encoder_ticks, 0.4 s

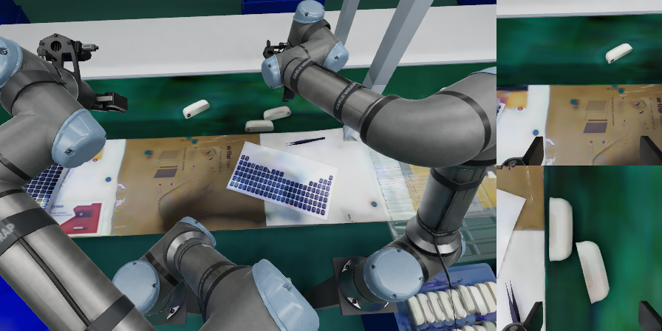R joints -64 -112 -90 -63 95 -63, 629 -116 156, 3 12 -99, 100 -1 3, 88. L joints -45 -52 -111 -86 71 42, 366 356 414, 46 0 -89, -1 -100 -1, 87. Camera -82 36 949, 47 -1 -88, -5 -100 -1
1319,769,1029,1329,3134,1327,88,1533,1454,782,1066,2858,2521,87

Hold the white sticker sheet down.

1284,643,1083,1361,3172,1126,88,1533,1454,782,1066,2858,2521,87
